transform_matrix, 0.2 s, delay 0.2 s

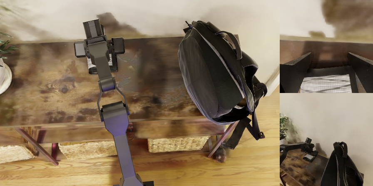R 608 80 340, 58 -1 -81, 0 -100 1, 79. Camera -124 -3 1530, 40 -4 -92, -10 -100 0
matrix: 0.811 -0.004 0.585 0.608 0.002 -1.000 -0.011 0.080 0.585 0.010 -0.811 0.340; gripper: 0.079

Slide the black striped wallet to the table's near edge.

matrix: 0.811 -0.006 0.585 0.610 0.001 -1.000 -0.011 0.080 0.585 0.010 -0.811 0.333; gripper: 0.078
